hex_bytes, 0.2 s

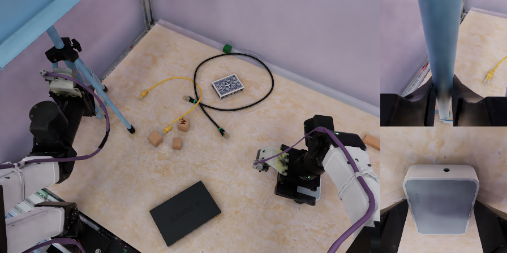R 299 746 224, -13 99 2, 27 1 96, 86. L -281 610 453, 8 6 100, 100 0 -8, 18. Camera 762, 0 88 48, 100 0 0

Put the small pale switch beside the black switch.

8008007F98008008000008008067FD800800800FFF
